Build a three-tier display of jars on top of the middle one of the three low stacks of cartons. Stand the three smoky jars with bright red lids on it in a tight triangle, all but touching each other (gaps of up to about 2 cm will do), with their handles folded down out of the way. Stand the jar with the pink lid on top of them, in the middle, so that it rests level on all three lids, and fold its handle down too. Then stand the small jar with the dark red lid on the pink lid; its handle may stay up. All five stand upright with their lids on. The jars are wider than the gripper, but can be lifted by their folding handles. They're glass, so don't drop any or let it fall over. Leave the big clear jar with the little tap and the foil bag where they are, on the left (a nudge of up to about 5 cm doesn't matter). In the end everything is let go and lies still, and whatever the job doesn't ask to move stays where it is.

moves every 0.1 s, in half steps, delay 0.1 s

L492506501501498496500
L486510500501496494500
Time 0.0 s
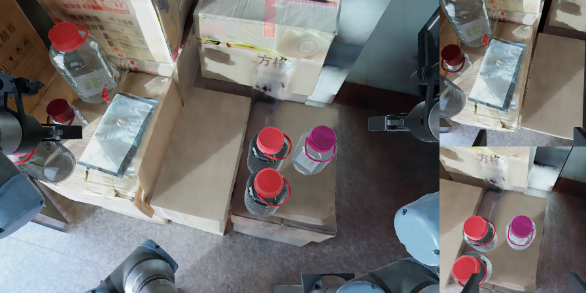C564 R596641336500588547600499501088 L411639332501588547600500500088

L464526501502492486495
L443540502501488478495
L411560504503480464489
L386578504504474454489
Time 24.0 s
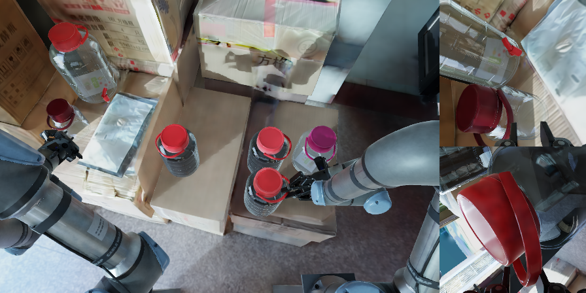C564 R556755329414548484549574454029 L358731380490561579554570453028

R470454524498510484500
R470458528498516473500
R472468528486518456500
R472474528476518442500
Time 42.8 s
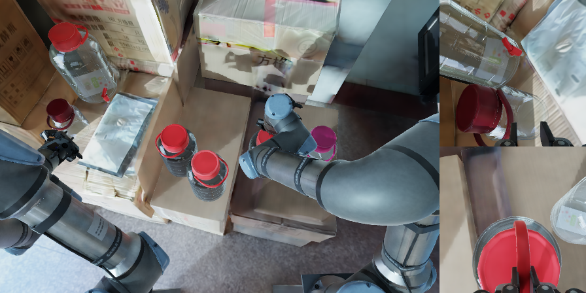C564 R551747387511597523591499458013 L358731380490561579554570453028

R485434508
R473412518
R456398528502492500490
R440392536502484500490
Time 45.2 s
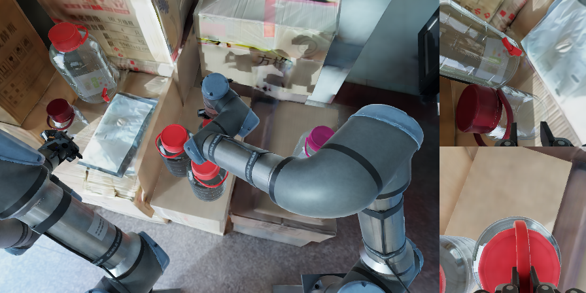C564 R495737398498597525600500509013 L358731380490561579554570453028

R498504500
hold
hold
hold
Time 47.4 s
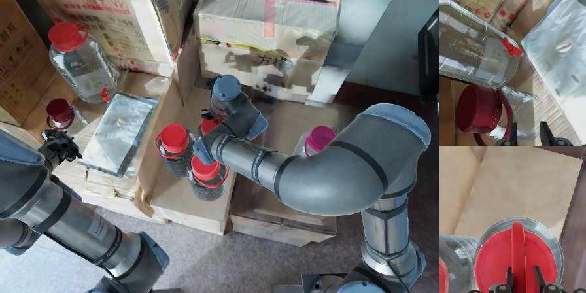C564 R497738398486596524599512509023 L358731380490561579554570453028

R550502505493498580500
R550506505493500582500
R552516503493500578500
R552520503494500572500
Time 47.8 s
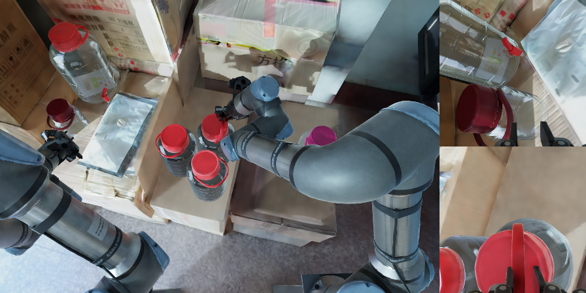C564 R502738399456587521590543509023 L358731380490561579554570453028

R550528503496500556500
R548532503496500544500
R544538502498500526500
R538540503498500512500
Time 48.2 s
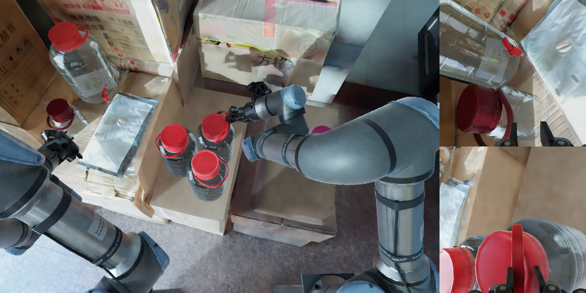C564 R508741400436574520576564507023 L358731380490561579554570453028

R534542503
R530544502
R524548501
R522550501
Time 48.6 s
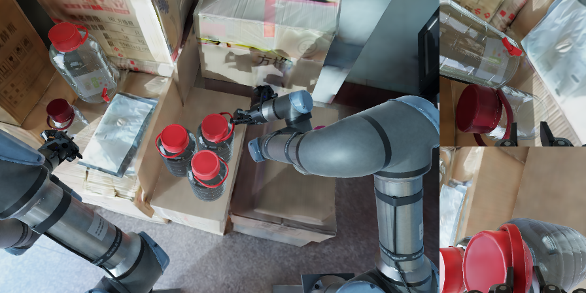C564 R512745400433572520574567507023 L358731380490561579554570453028

R516554502
R512556502
R508552501
R504548503
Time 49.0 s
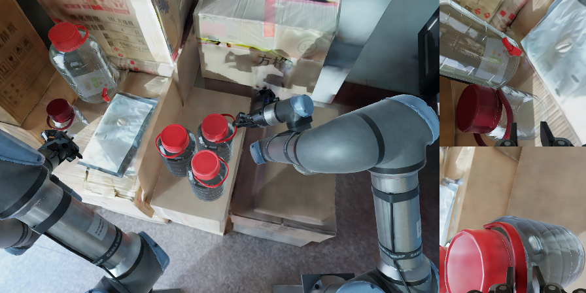C564 R514752400433572519574567507023 L358731380490561579554570453028

R502534502
R500522502
R500512502
R500506502
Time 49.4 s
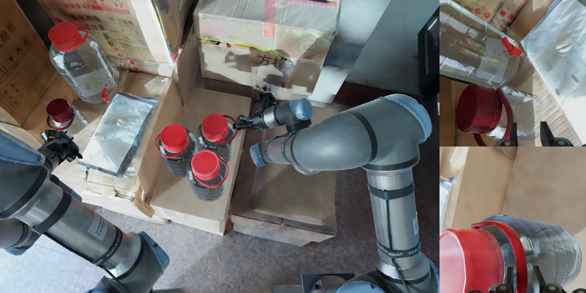C564 R515756400433572519574567507023 L358731380490561579554570453028

hold
hold
hold
hold
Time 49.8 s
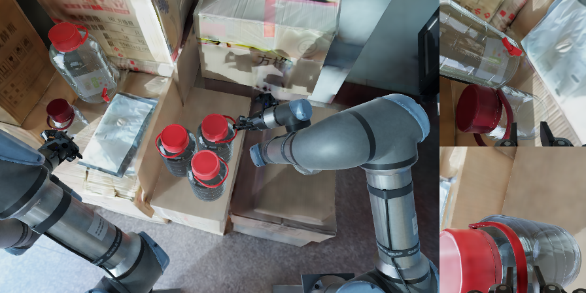C564 R515757400433572519574567507023 L358732380490561579554570453028

hold
R504492501
R508486501
R520464501
R530446502
R558434492499508504500
R581428481499518508500
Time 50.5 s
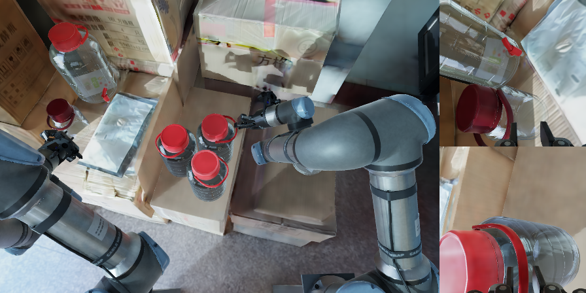C564 R517754400433572519574567507023 L358732380490561579554570453028

R615452456499536518500
R640476435498554528500
R661498417497566536500
R673512405496576540500
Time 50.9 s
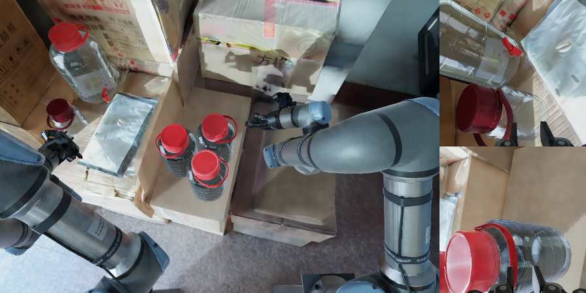C564 R529748397432568528570572498023 L358732380490561579554570453028

R680522398496580542505
R684526395496582544505
R687528393498582544506
R687528391498582544506
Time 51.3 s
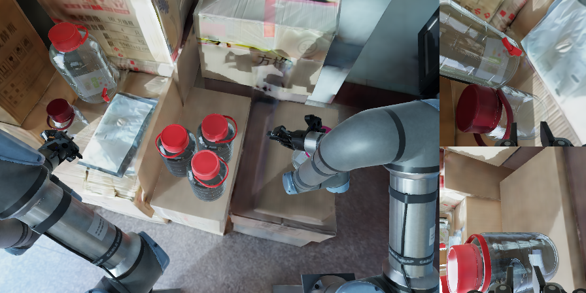C564 R550750386434557549552582476025 L358732380490561579554570453028

R687528391498582544500
R687528393496582544500
R676526399496578542500
R665524404496574540500
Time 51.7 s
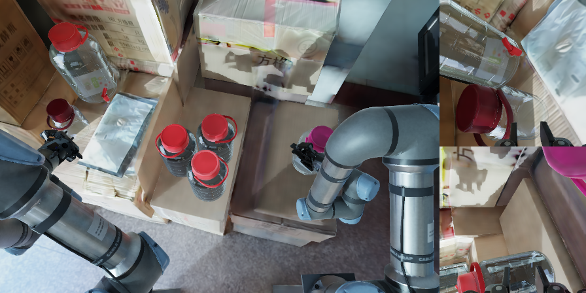C564 R573754373445546570526589462029 L358732380490561579554570453028

R641520419497564534500
R621518428498554530500
R590514446499540522500
R568510459500530516500
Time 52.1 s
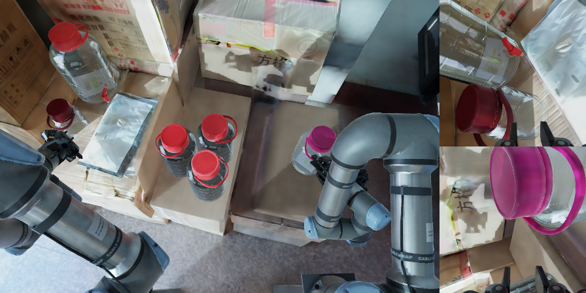C564 R590757363460540582501590457029 L358732380490561579554570453028

R542506474499520510500
R527504484499512506500
R514502490499506504500
R507502495
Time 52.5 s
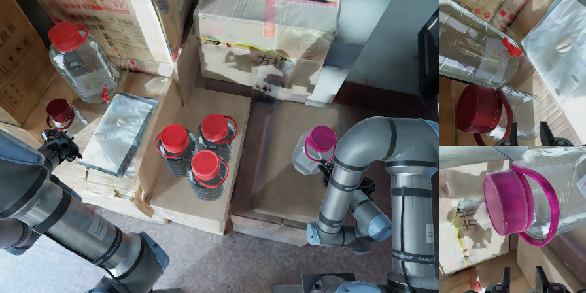C564 R597758360466538586492590457029 L358732380490561579554570453028

R503500496
hold
hold
hold
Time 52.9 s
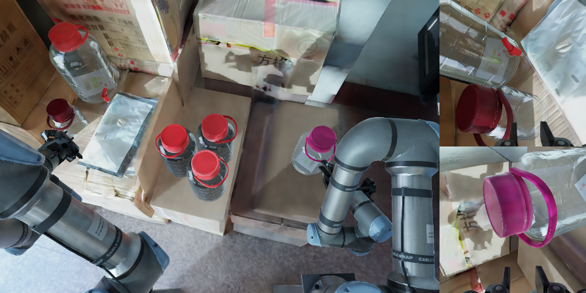C564 R597758359466538586491590457029 L358732380490561579554570453028

R501514506
R504530513
R507552525
R509572534
R510584542498498500500
R511590548
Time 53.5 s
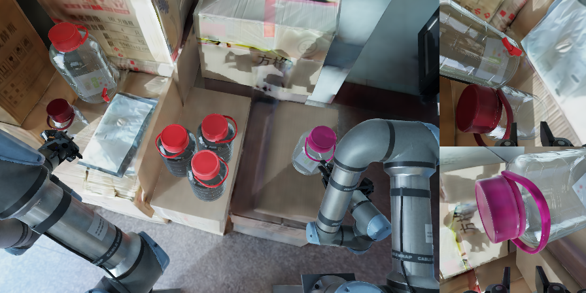C564 R598763361466538586491590457029 L358732380490561579554570453028

R511576548
R509558548
R510540544
R509524540
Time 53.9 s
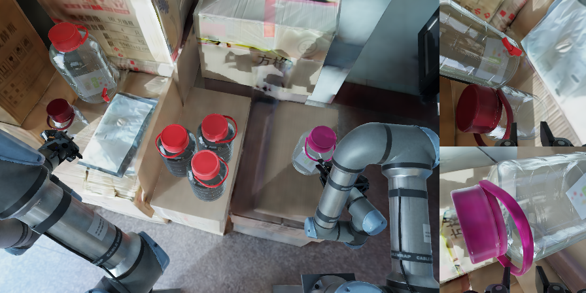C564 R599772367466538586491590456029 L358732380490561579554570453028

R507514533
R506508529
R505500525
R503492523
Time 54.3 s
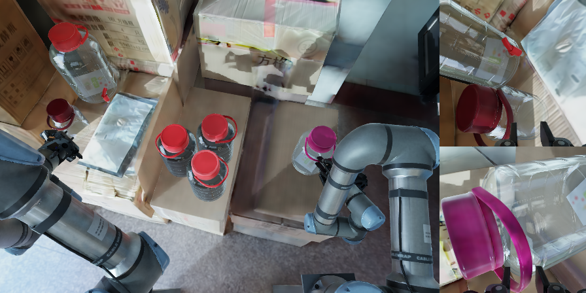C564 R600775371466539586491589456029 L358732380490561579554570453028

R503486519
R502480516
R502474512
R501470510
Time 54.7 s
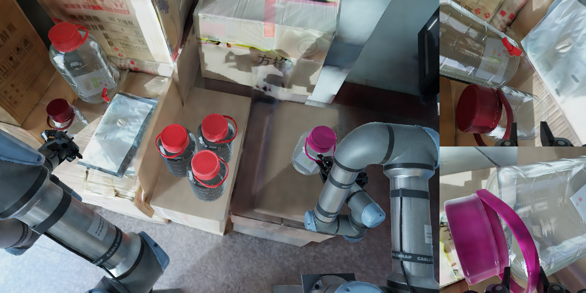C564 R601774373466539586491589456029 L358732380490561579554570453028

R501462506
R501454504
R501446506
R501440508
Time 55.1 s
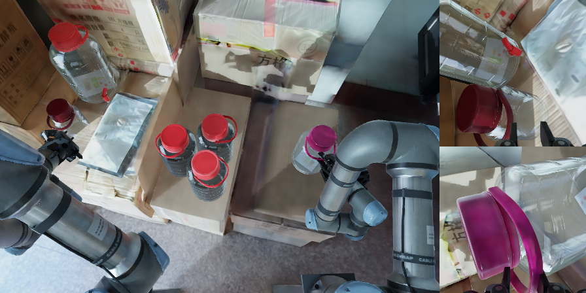C564 R601770373466539586491589456029 L358732380490561579554570453028

R502438514498500500500
R503438519496500499500
R503442523488500500500
R504444527481500503500
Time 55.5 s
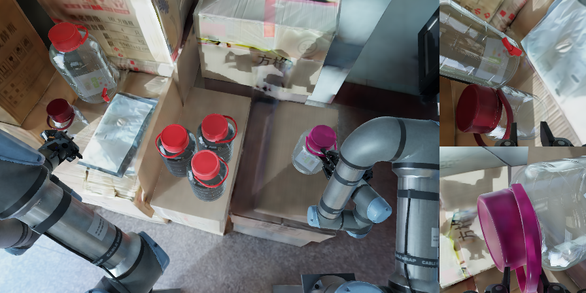C564 R601763375466539585491589455029 L358732380490561579554570453028

R506450531469500506500
R507454533458500508500
R507462535444500510500
R507470537434500513500
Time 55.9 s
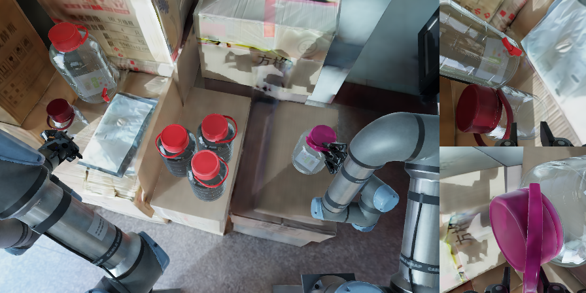C564 R601757378465548580489583445029 L358732380490561579554570453028

R507476535427500514500
R505480533423500516500
R506482531421500515500
R506482531421500515500
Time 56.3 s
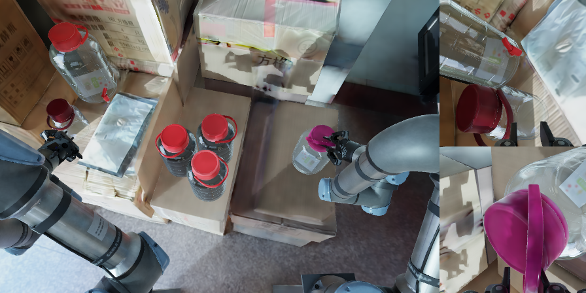C564 R602755383461567563485563424029 L358732380490561579554570453028

R506484529421500515500
R506486529421500515500
R504488527423500514500
R504490527425500514500
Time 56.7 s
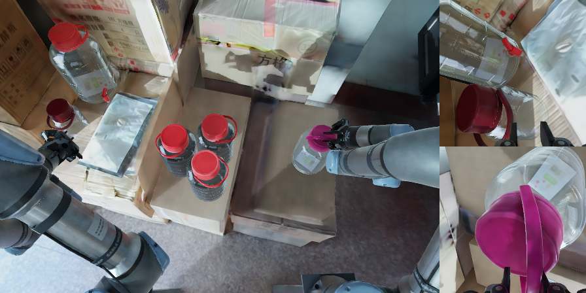C564 R603754386456582538482533407029 L358732380490561579554570453028

R503490523438498511500
R503490519448498511500
R502492512467498507471
R501498506481500503471
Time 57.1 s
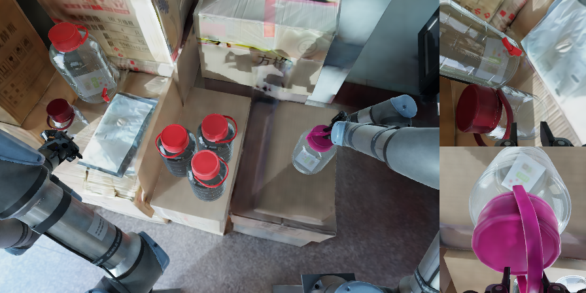C564 R604754389452587514481506402029 L358732380490561579554570453028

R501498504492500501471
hold
R500500502498500500485
R500500502500500500486
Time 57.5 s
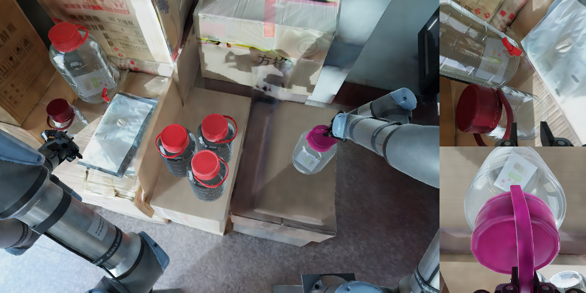C564 R604753390451587509481500402014 L358732380490561579554570453028

R500500502500500500486
R500500502500500500486
hold
R500494500
R500488500
R500470500
R500452500
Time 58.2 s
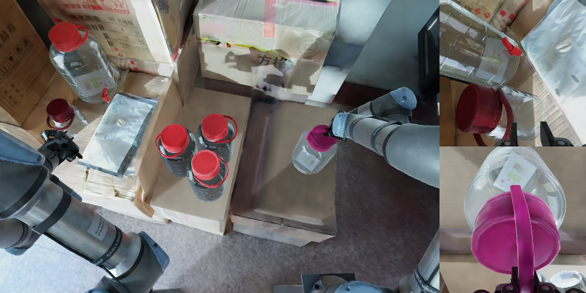C564 R604753390451587509481499402014 L358732380490561579554570453028

R496422501
R490400503
R478374501
R468354500
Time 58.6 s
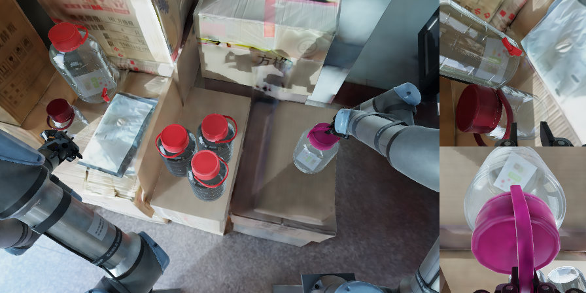C564 R603747389451587508481499402014 L358732380490561579554570453028

R450342499
R436336497
R412338494
R394344491
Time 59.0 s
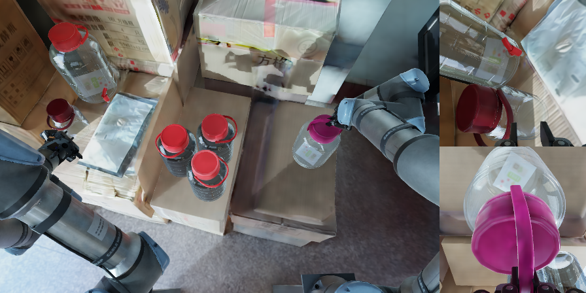C564 R598729389451587508481499402014 L358732380490561579554570453028

R374348488
R361352487502498500490
R347354485
R339356484
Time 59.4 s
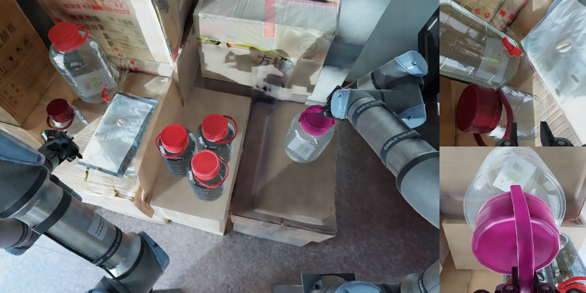C564 R584712388451587509481499402014 L358732380490561579554570453028

R335356483
R334354485
R337354483
R339354484502498500490
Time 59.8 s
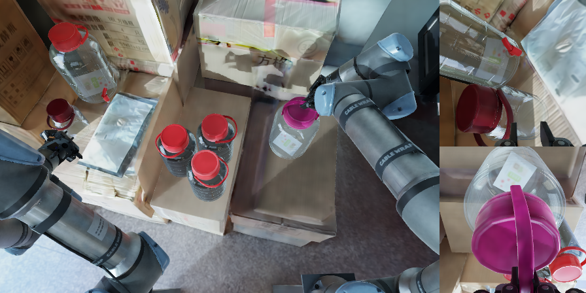C564 R565695386451587508482499402014 L358732380490561579554570453028

R341356484
R343356484
R341360484
R339362484
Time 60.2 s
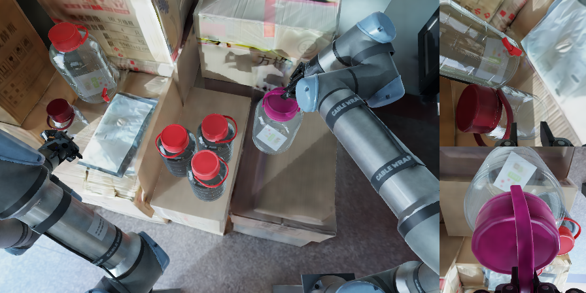C564 R546679385452587508482499402014 L358732380490561579554570453028

R331388482
R325414480502498502490
R319444479
R315466480
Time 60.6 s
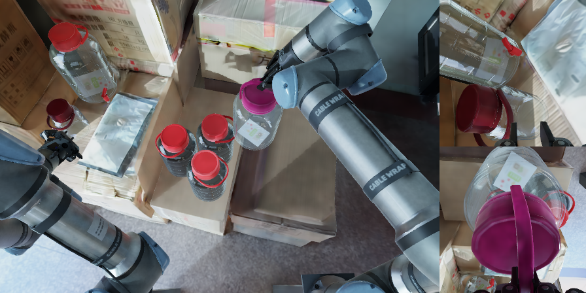C564 R526666383452587508482499402014 L358732380490561579554570453028

R313480482
R313490482
R323494483
R331496482
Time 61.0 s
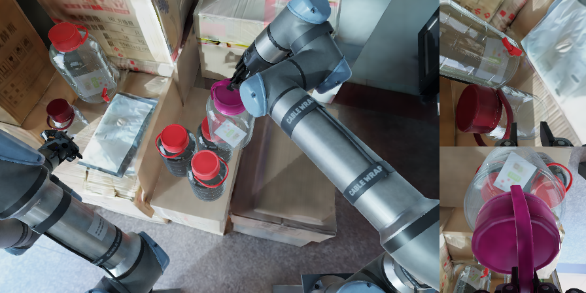C564 R504664381452587507483499401014 L358732380490561579554570453028

R353498485
R368500488
R394510489
R412522492
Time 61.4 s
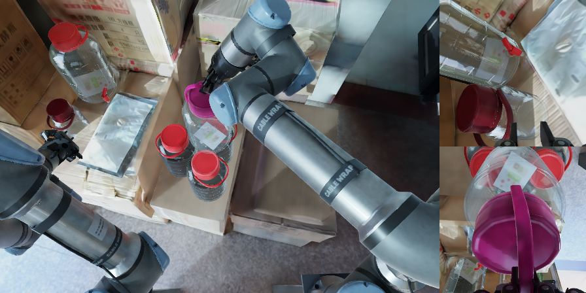C564 R486664379452587507483499401014 L358732380490561579554570453028

R436528493
R452532495
R470530498
R482530498
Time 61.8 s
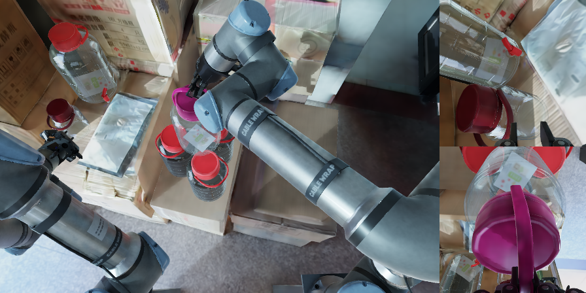C564 R478668378451587508483499401014 L358732380490561579554570453028

R490524499
R494520499
R496512499
R498506500
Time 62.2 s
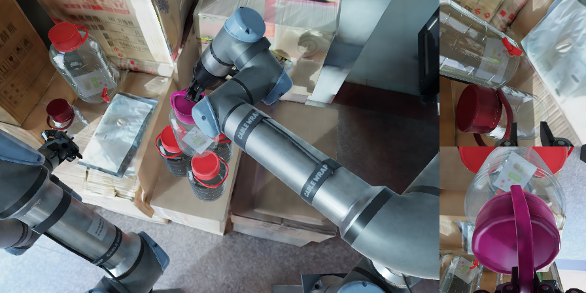C564 R476671378451587508483499401014 L358732380490561579554570453028

hold
hold
hold
hold
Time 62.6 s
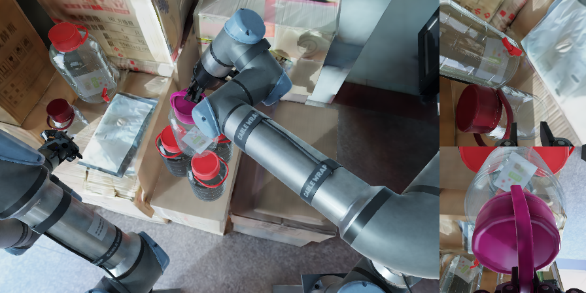C564 R476672378451587508483500401014 L358732380490561579554570453028

hold
hold
R500500498500500500514
R500500498500500500510
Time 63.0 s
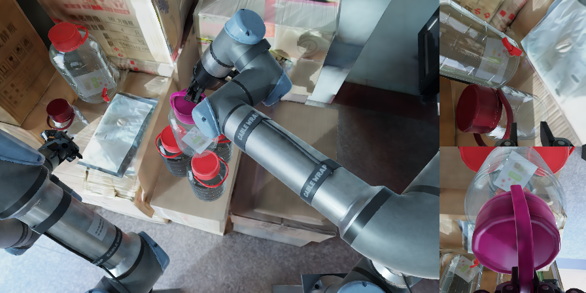C564 R476672378451587508483500401014 L358732380490561579554570453028

R500500498500500500510
R500500498500500500510
hold
hold
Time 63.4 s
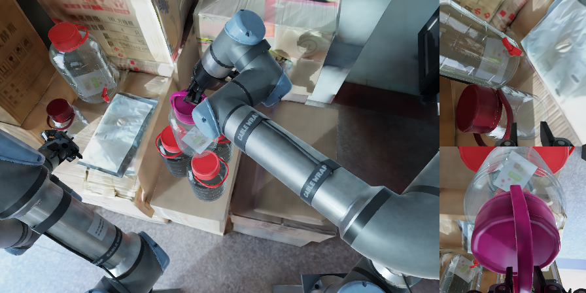C564 R476672378451587508483500401024 L358732380490561579554570453028

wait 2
R501498496508500497500
R499498490519500497500
R499498482533502493500
R495496475546502492500
R495498467560502490500
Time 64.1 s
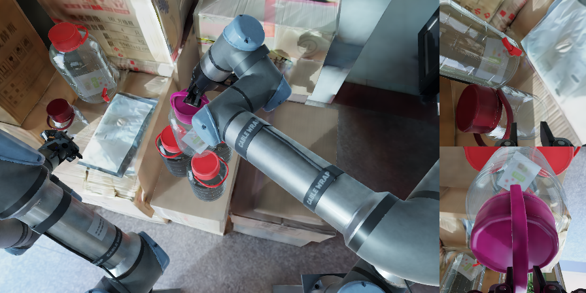C564 R476672377452587514483507402024 L358732380490561579554570453028

R493498463570502488500
R494502459577502486500
R494508457579500487500
R494514455577500486500
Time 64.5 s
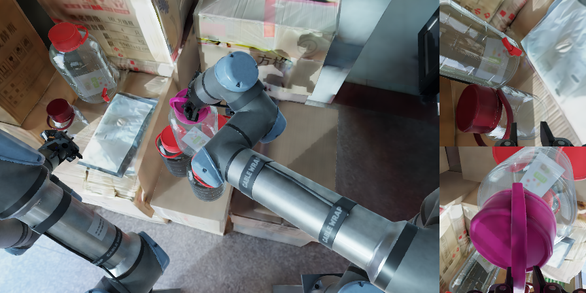C564 R475672372456582538484534407024 L358732380490561579554570453028

R494518453572500488500
R494524453558500490500
R496528455547500493500
R496534459529500496500
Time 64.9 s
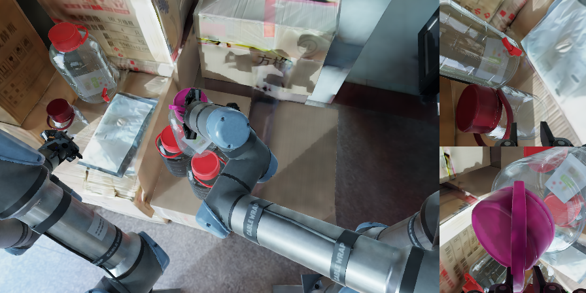C564 R474674367460569560486560422024 L358732380490561579554570453028

R497536463514500498500
R496540469
R496542473
R495548477
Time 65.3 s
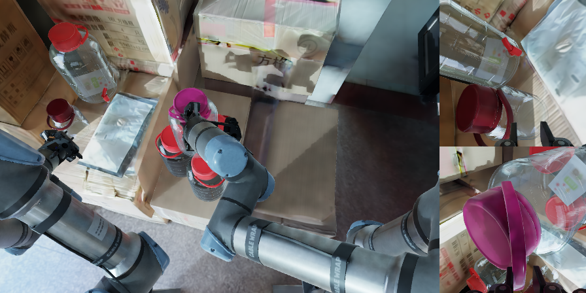C564 R473678362461564566487567427024 L358732380490561579554570453028

R497550481
R498554486
R499556490
R499552494
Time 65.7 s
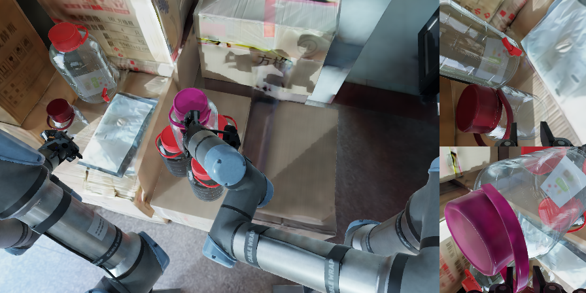C564 R473683360461564566487567427024 L358732380490561579554570453028

R498548498
R500536500
R500524500
R500516500
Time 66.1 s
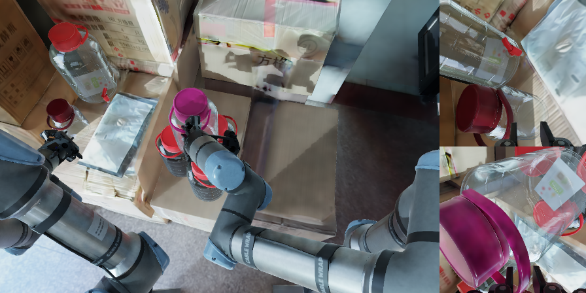C564 R473688359461564566487567427024 L358732380490561579554570453028

R500510500
R500506500
R500504500
hold
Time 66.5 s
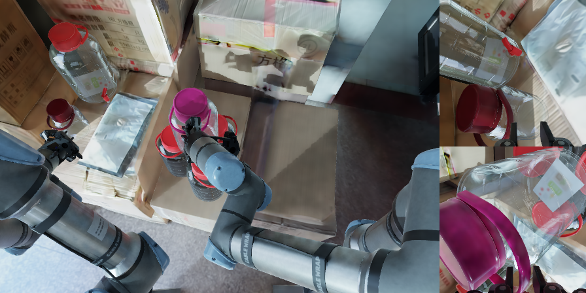C564 R473690359461564566487567427024 L358732380490561579554570453028

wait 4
R499492496 L492498501501504504500
R499486492 L486498502503508510500
R497464481 L461492505507518525500
R494444471 L441488506511526538500
R518422460499494494515 L412484508516538557500
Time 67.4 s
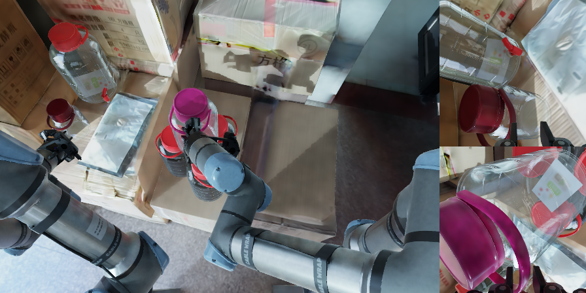C564 R473689358461564566487567427024 L356731380490560580549572452028

R539406453500488486515 L390478509520548571500
R589406456502474472520 L385478510522552576500
R633412458503462462520 L388478509520550573500
R667422463505454452513 L408482505518540561500
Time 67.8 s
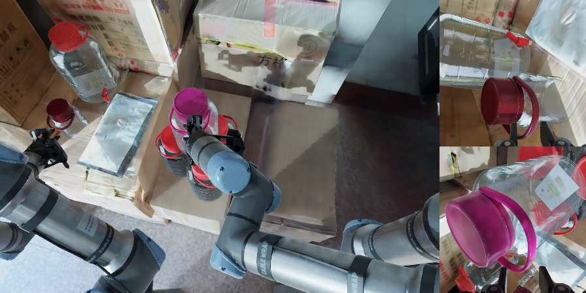C564 R477679353462566564494568427037 L344729381491551585520585451028

R693432466504448446510 L429488504513532548500
R702436468504444442511 L453492502508520531500
R709438467504444442511 L471496502505512519500
R711438467504442440512 L486498500503506508500
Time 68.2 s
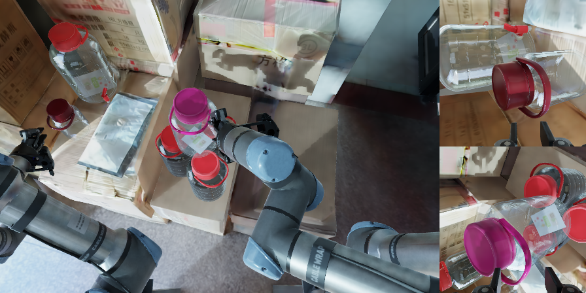C564 R498670350465573558524567430049 L335727382493544590494589456028

R713436467504442440510 L494500501
R711434467504442440512
R713432467504442440510
R713432467504442442511
